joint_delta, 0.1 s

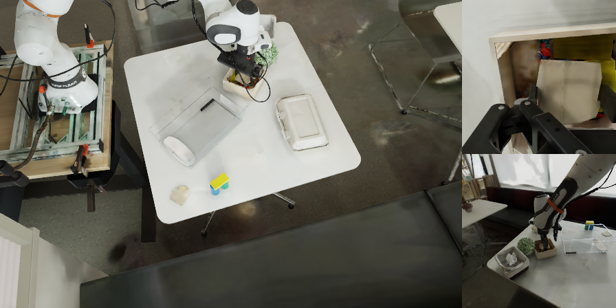R joints 5 41 -4 -104 4 145 -53, 642 18 49, 0 1 -100, -78 63 1, 66. Camera 497 -901 1200, 4 45 -89, 99 -12 -2

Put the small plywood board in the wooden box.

R503510498512497497508460
